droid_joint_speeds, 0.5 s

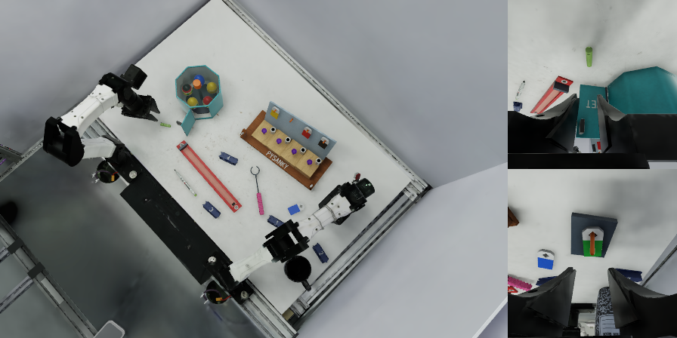R joints -11 135 121 -77 0 -10, 414 -396 69, -1 0 -100, -1 -100 0, 44. L joints 16 70 48 -66 8 -107, 208 308 103, 7 -12 -99, 84 55 0, 27. Camera 116 -321 1487, 15 16 -98, 72 -70 0

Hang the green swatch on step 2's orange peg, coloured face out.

[0.00, 0.00, -0.13, 0.16, 0.01, -0.01, 0.51, 0.00, 0.00, 0.00, 0.00, 0.00, 0.00, 0.70]
